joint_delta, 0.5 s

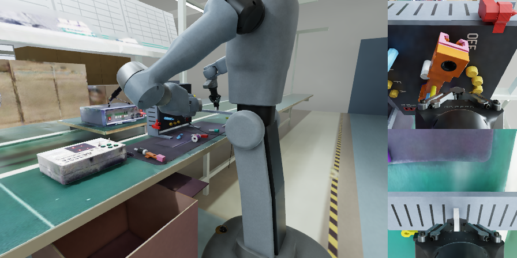R joints 30 29 -84 74 -10 -18 -71, 491 -562 86, 0 -39 -92, 100 0 0, 10. L joints 22 -49 56 -108 -143 -32 18, 493 -82 196, 78 -63 0, 1 1 100, 0. Camera -273 801 309, 57 -79 -24, -81 -59 0

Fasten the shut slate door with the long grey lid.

R545472500543469558461490 L512523502482505493510500
